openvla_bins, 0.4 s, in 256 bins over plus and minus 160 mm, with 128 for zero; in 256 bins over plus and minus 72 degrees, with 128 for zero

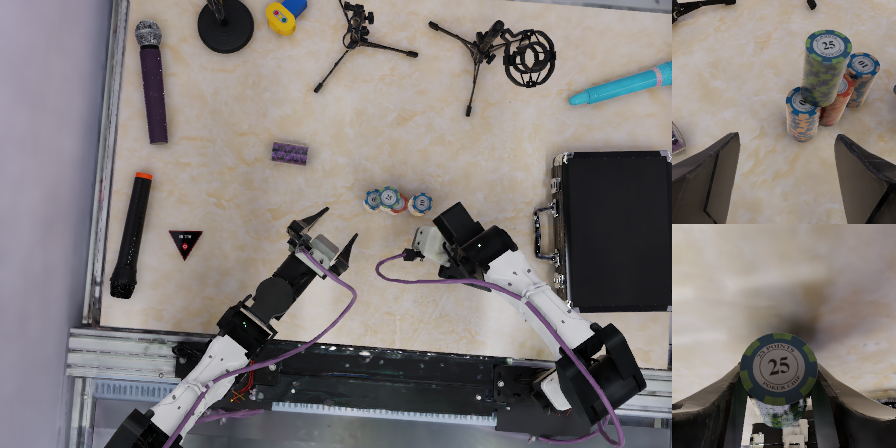R 286 84 1254, 9 11 99, 28 -95 9, 38. L 2 3 1140, 63 -75 21, 77 64 -3, 66. Camera 1281, 0 -5 -100

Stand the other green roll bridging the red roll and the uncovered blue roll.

89 93 59 141 77 134 76 128 128 128 128 128 128 189
